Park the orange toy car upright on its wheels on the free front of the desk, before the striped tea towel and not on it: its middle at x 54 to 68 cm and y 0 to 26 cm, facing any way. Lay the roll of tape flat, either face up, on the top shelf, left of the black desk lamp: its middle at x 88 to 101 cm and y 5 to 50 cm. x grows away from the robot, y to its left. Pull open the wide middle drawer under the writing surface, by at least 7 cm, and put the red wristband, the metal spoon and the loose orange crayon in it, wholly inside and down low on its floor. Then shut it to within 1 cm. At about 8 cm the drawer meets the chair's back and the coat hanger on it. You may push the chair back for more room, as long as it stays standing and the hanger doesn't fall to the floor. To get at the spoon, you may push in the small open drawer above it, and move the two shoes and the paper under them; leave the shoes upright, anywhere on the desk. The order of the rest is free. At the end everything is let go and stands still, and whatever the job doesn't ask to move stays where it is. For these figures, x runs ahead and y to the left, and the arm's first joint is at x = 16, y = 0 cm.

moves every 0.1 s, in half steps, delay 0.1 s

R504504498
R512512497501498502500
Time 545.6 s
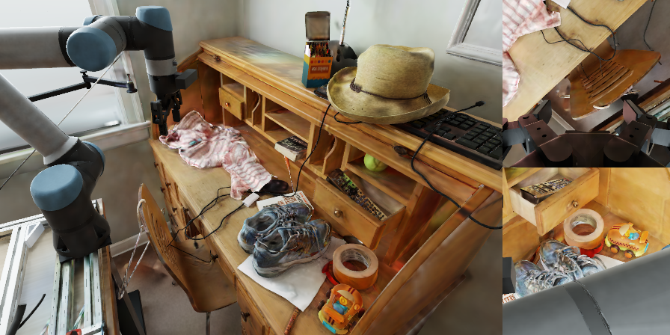C536 R441599438498600498484498401085

R525528493504494505500
R542548487509490509500
R556572478512486512500
R571594469516482515500
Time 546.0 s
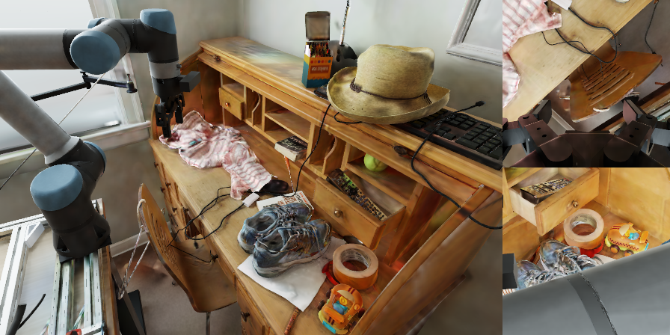C536 R444601437497600499486499401085

R582614457521480517500
R588632447526476517500
R591648435529474515500
R589662422535474512500
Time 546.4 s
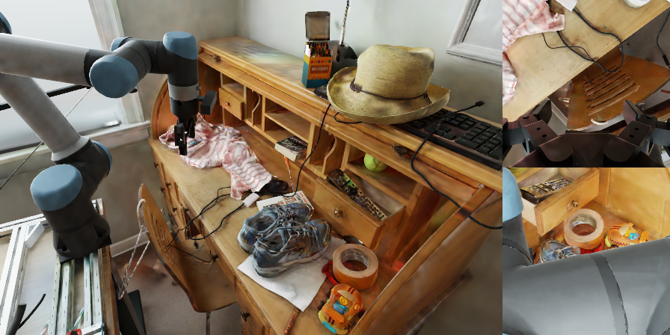C536 R453613432491599507494506400085

R584674412540472510500
R574682403545472506500
R561686396548472499500
R548688391550474494500
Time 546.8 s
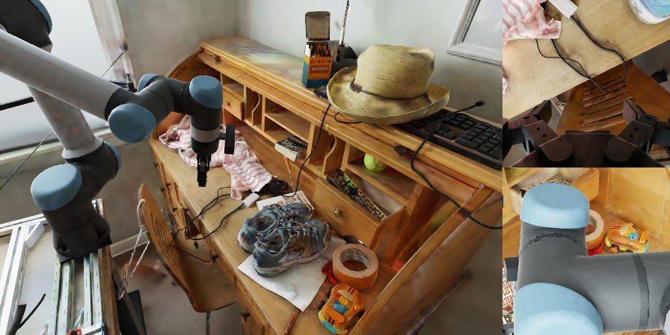C536 R465633422485597520505521402085

R535686391552476489500
R520682393551478482500
R508676399551480476500
R495666405548484471500
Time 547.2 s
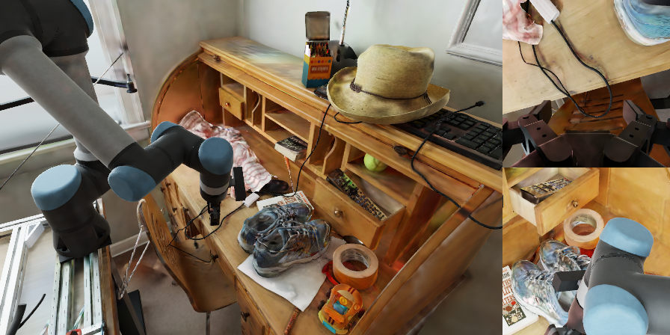C536 R470655409486591539517541410085

R486654414546486465500
R479640423542490463500
R474626435538492462500
R472610445533494462500
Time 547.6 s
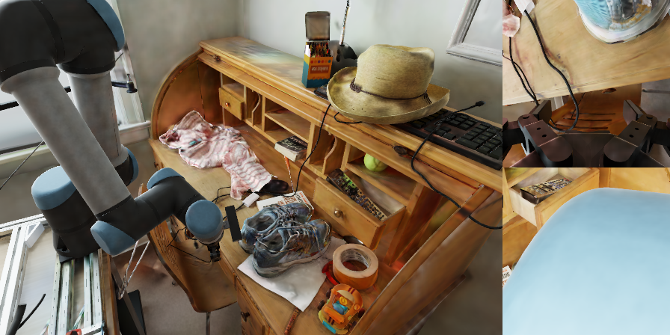C536 R470674398494583555529554421085

R472594456529496462500
R472578464523498465500
R476564474519500469500
R480548481515500475500
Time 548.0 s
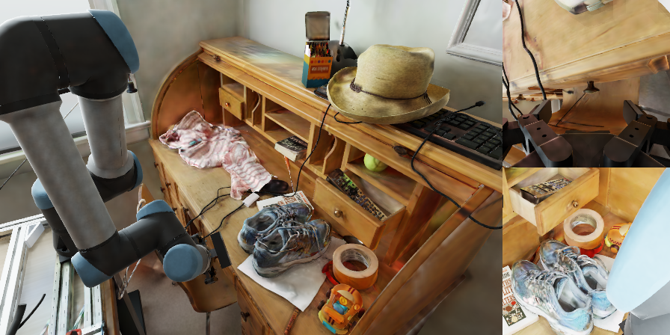C536 R467686391506576564539558428085

R484534490511502481500
R488522497507500488500
R491514500504500494500
R493508503
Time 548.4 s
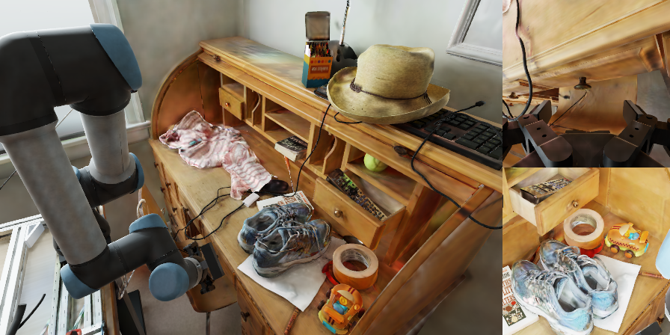C536 R466691389512572568544557431085

R495504504
R495502504
R495502504
R495502504
R497500504
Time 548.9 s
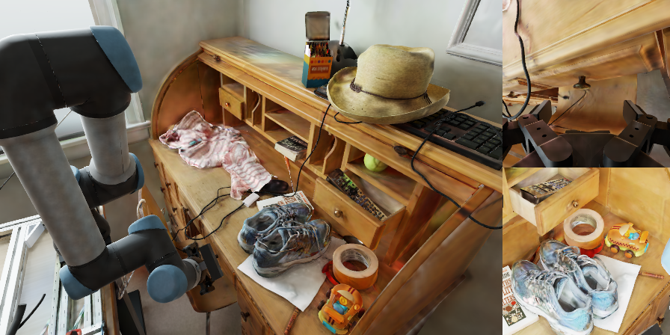C536 R465691389513572568545557431085

hold
hold
hold
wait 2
R502508508500500500460
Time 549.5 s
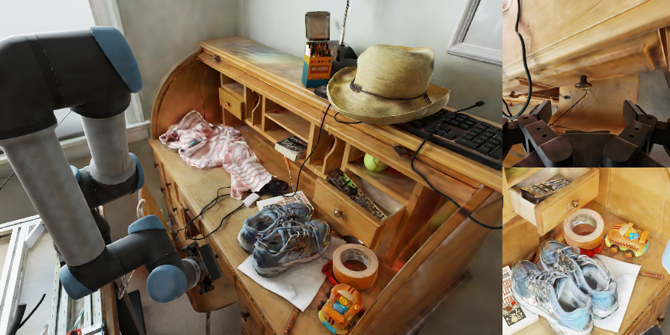C536 R465691389513572568545557431085

R504516518500500500460
R506522526500500500460
R506528532
R505530535500500500463
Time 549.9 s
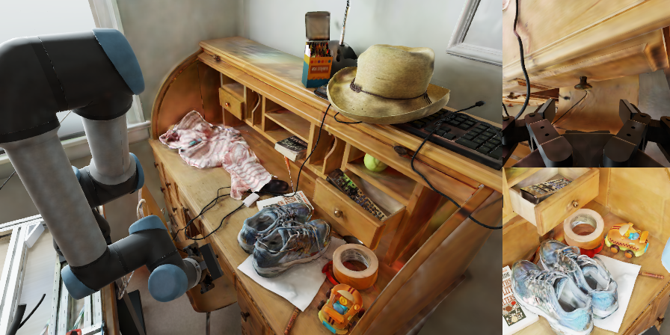C536 R465693391513572568545557431069

R506530537500500500476
R505528535500500500490
R504522527500500500494
R505520524
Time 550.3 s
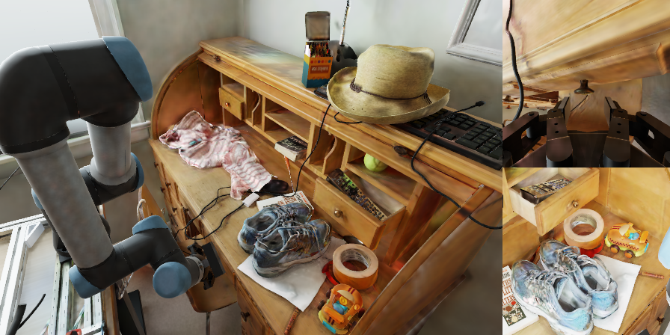C536 R466696395513572568545557431040

R504520522
R504520522
R504520522
R503518521
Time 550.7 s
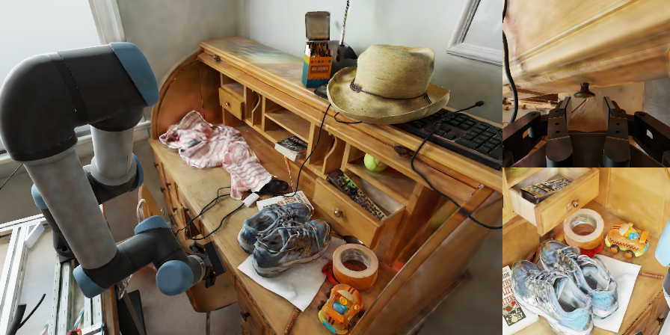C536 R466698397513572568545557431039

R503516521
R502514519
R501514517
R502512514
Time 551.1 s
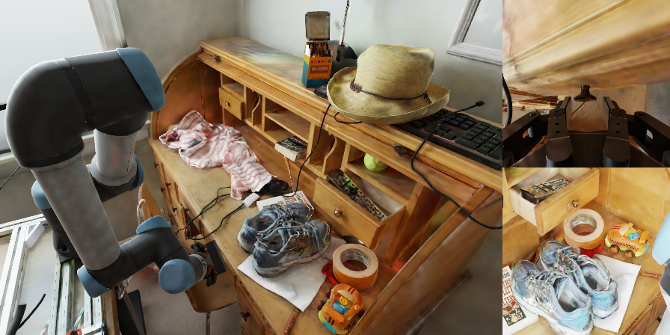C536 R467700400513572568545557431039

R502512514
R501510513
R501510513
R501508511
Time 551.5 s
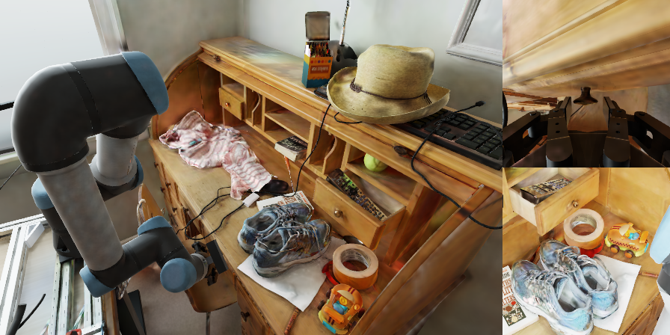C536 R467702401513572568545557431039

R501508511
R502506508
R502506508
R502506508
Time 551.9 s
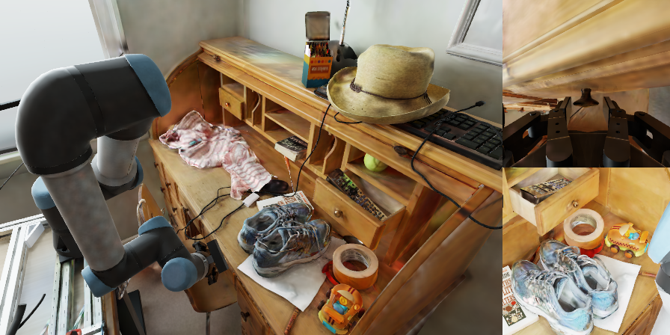C536 R467702402513572568545557431039

R502506508
R502506508
R502506508
R502506508
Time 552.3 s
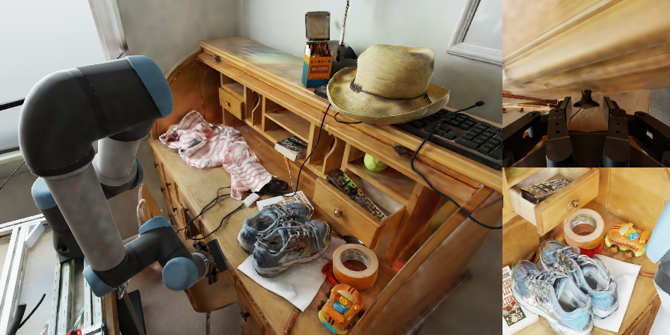C536 R468703403513572568545557431039

R500506509
R500508509
R501506506
R500504504500500500494
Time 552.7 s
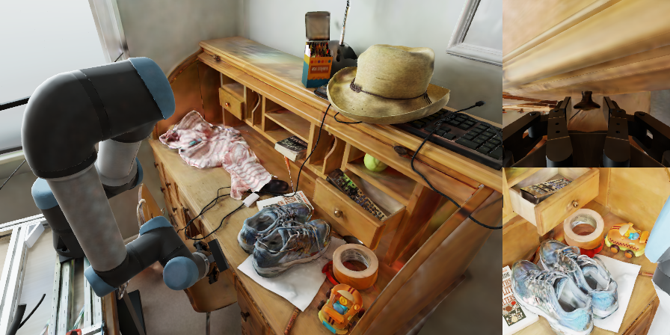C536 R468704404513572568545557431039

R499504503500500500494
R499502503500500500494
hold
hold
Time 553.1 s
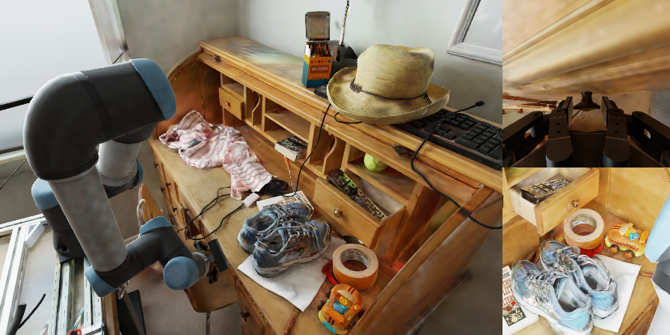C536 R468704404513572568545557431034

hold
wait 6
R500500500500500500493
R500500500500500500493
R500500500500500500493
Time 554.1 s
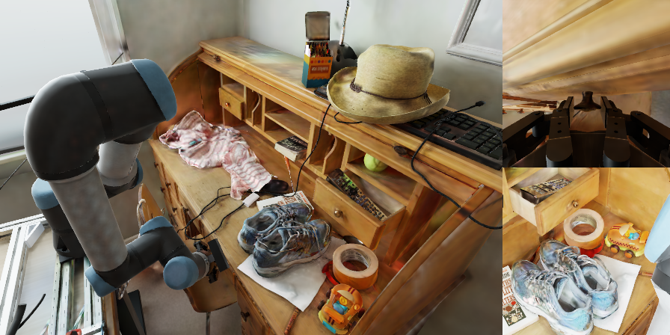C536 R468704404513572568545557431033

hold
R498498496500500500495
R497494495500500500495
R500494496500500500495
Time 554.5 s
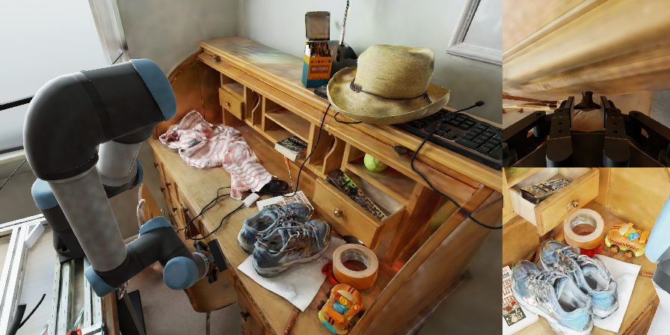C536 R467704404513572568545557431031

R500494496
R501496497
R503496496
R504496498
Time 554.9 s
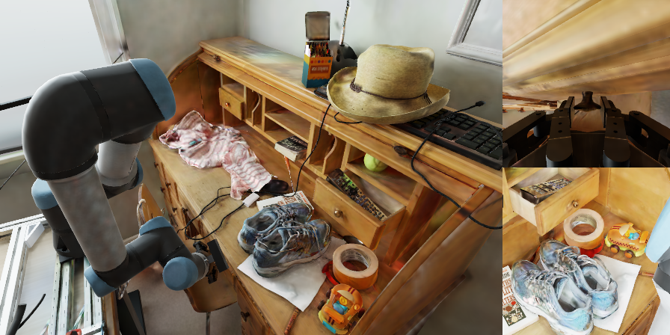C536 R467704404512572568544558431031

R504496498
R504496498
R504496498
R504496498
R504496498
R504496498
R504496498
R504496498
R492496493499498503469
R482496484499494507490
R472496478497490512490
R464496475496488515490
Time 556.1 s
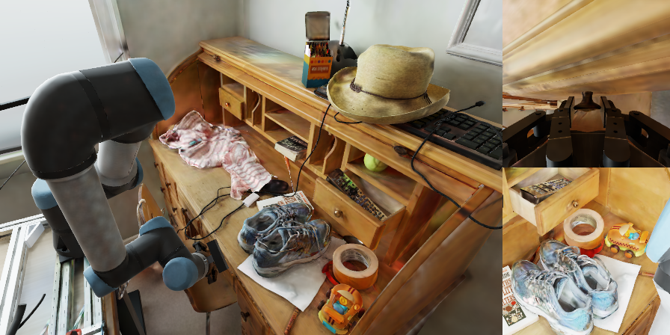C536 R466704403511572568544558432031

R460496472496488515490
R467496476496490515490
R464498475496490515490
R464498475496488515490
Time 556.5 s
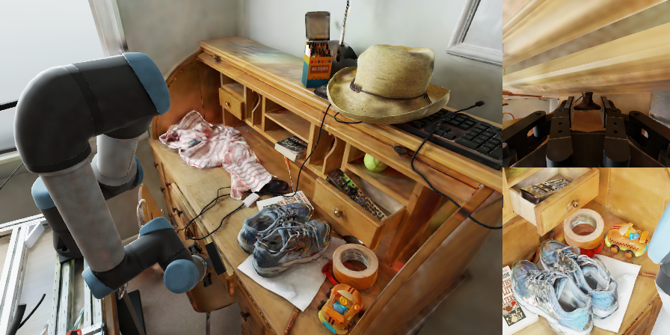C536 R462704400503574568544560433031

R461498474497488517490
R459498473496486520490
R458498471496486520490
R462498476497488517490
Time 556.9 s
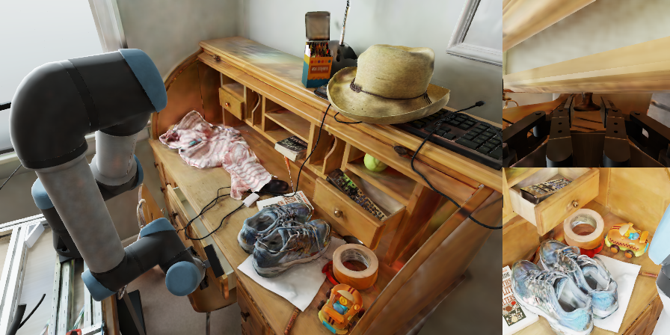C536 R457704397495575566543562434031

R461498474497486517490
R461498474497486517490
R459498473496484520490
R456498472496484520490
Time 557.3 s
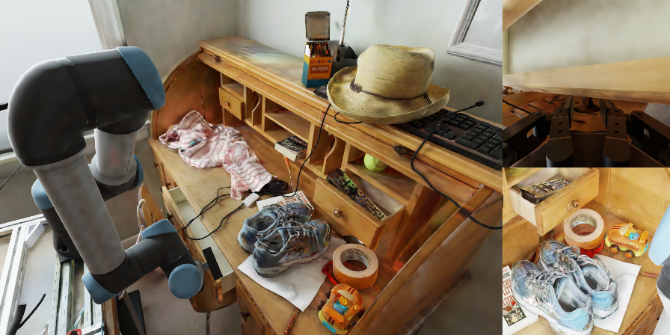C536 R453704395486575565542564436031

R455498470496484520490
R465498477496488515490
R474498483498492510519
R486498489499496507519
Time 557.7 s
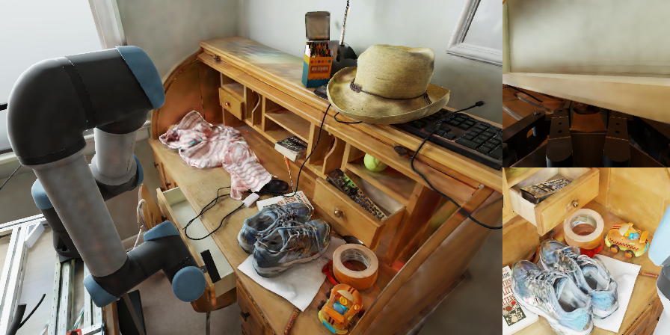C536 R448704392476574563542566437031

R492498493500498504519
R496498495499498503519
R496498497499498503518
R498498496498500501505
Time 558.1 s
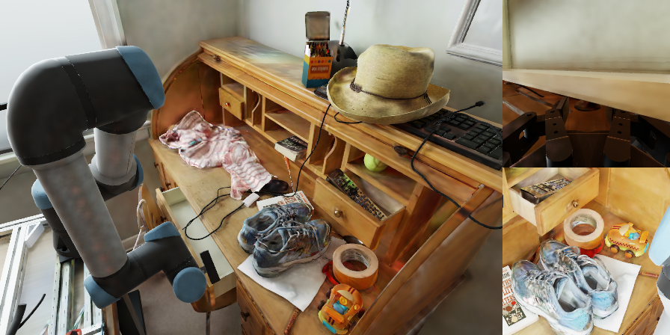C536 R447704391474574562541567438048

R500498496
R503500496
hold
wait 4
R513464472
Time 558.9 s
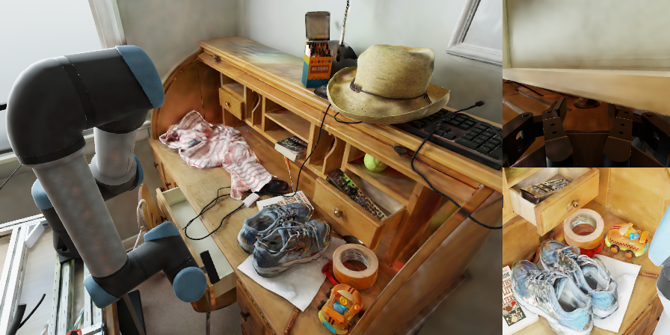C536 R447704391474574562541566437050

R525430444
R541398419496500497535
R554378404493498494535
R568368400485498492535
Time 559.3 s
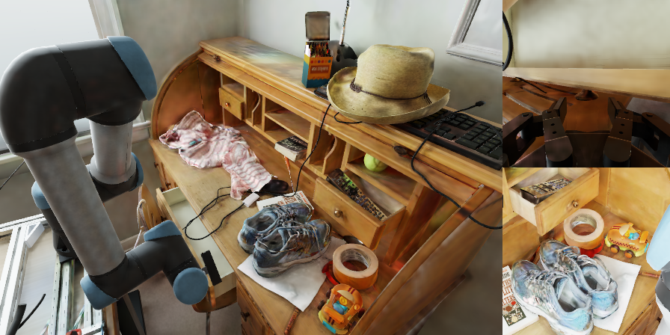C536 R449697385474575561541566437050

R555396423485498492535
R563394426481498489526
R569390426476500487512
R579380419473500484500
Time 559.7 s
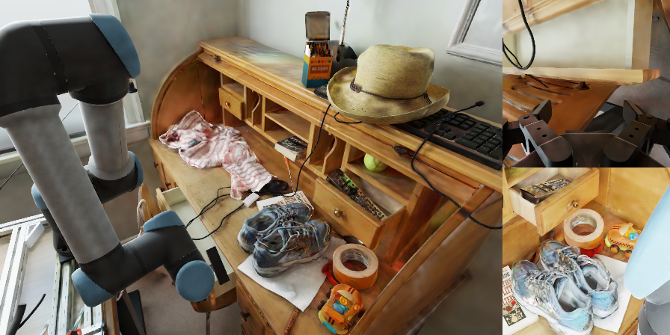C536 R457684375477579556544560433085

R588372414470500483500
R592366410467498482500
R571396431473498486500
R579398434473496486500
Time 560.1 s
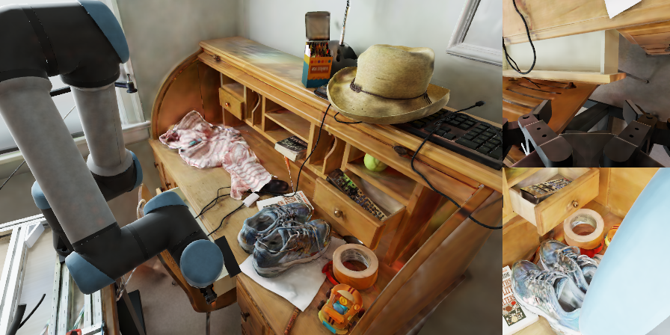C536 R467669364483587546548548427085

R587398435473494484500
R606394434470488483500
R623392433466480480500
R635392434465476481500
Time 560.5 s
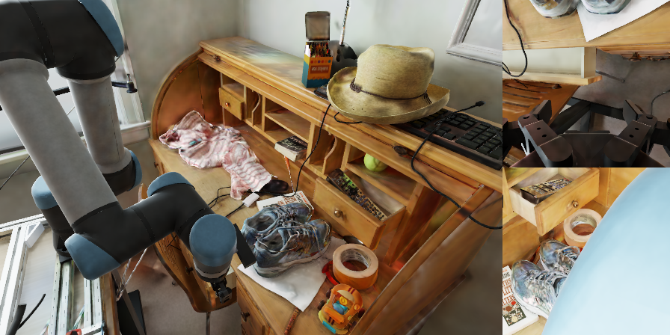C536 R478657356488593535552536423085

R608418452471480485500
R612420452471478485500
R617420452471476485500
R630414448468474484500
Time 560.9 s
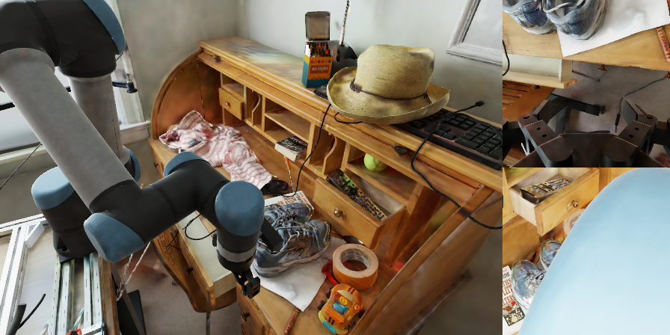C536 R492645349492597521561522424085

R641408442466472483500
R647404442463472482500
R614428455472478487500
R579452470481484491500
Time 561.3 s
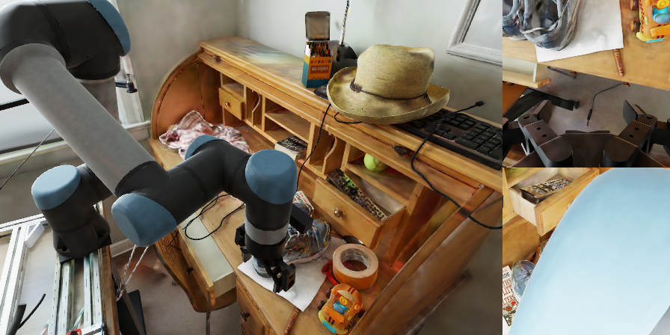C536 R508634342498600507570506429085

R544476486489490496500
R522492494495494498500
R510500498
R504504500
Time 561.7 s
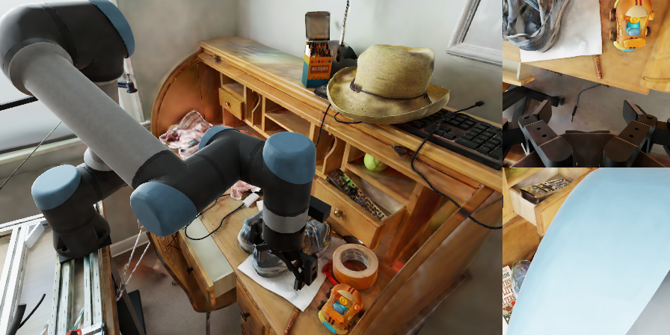C536 R515629339501600500574499433085

R502504499
R500504500
hold
hold
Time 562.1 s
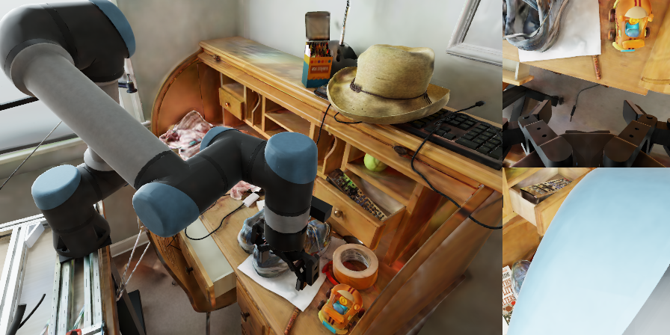C536 R516629339501600500574499433085

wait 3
R518510500
R567534502
R631574507501502502500
R693618520
R729656536501504502500
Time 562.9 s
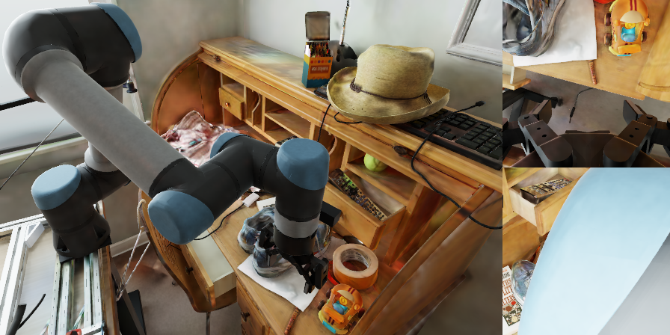C536 R523633339500600500574500433085

R686632534
R673638542
R631616540
R592584532
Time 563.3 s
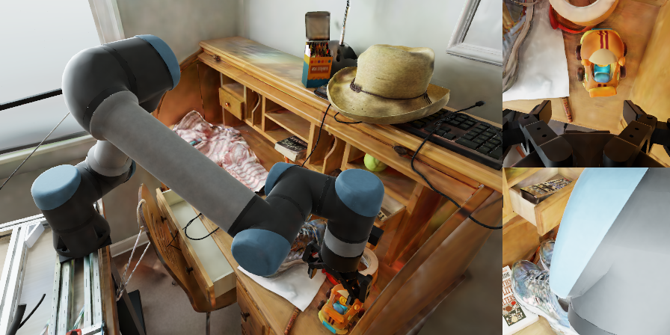C536 R547650343500600501573501432085

R559554521
R532530511
R516514506
R508506503
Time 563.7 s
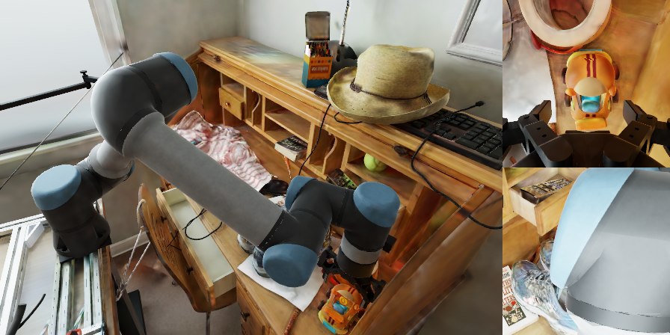C536 R555658346500600501573501432085

R505502502
hold
hold
hold
